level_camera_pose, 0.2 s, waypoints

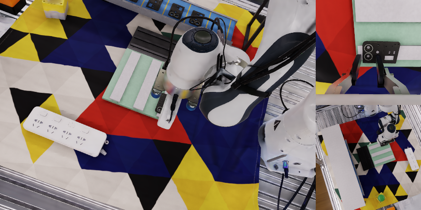R 160 707 361, 0 100 0, 30 0 95, 27. Camera 743, 16 87 46, 98 -18 0
R540677340500600500530500595027

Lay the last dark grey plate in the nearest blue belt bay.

R540674341501600501528499596066
